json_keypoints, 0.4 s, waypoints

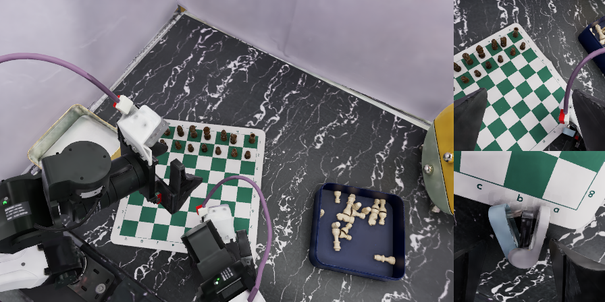R 174 28 24, 24 22 -94, 70 -71 1, 69. L 270 180 242, 88 -25 -40, -19 -96 18, 93. Camera 143 -8 768, 33 22 -92, 54 -84 -1
{"right": {"points": [145.2, 0.9, 137.8, 142.3, 59.5, 24.0, 205.4, -4.0, 24.9]}, "left": {"points": [164.4, 209.9, 289.5, 259.3, 125.4, 251.8, 281.3, 234.2, 231.9]}}

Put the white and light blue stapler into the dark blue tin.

{"right": {"points": [147.5, 2.9, 138.1, 162.3, 44.8, 24.7, 191.6, 15.4, 25.3]}, "left": {"points": [164.4, 209.9, 289.6, 259.4, 125.4, 252.0, 281.3, 234.2, 232.1]}}
